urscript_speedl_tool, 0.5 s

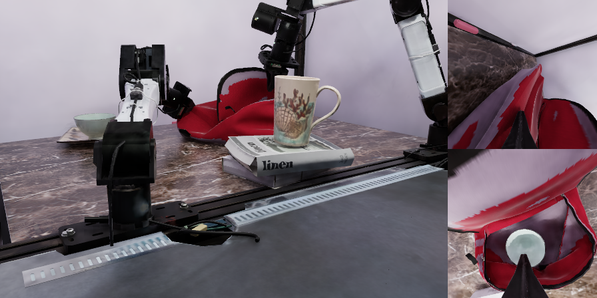R 133 116 1160, -24 92 31, 93 14 33, 0. L -98 188 1271, 57 36 74, 49 -87 4, 0. Camera 269, 0 25 97, 100 1 0

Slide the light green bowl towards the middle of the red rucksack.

speedl(in_tool([0.007, -0.025, 0.059, 0.21, 0.13, -0.59]), a=5) # right
rq_move(255) # right
speedl(in_tool([0.000, 0.000, 0.000, 0.00, 0.00, 0.00]), a=5) # left
rq_move(255) # left
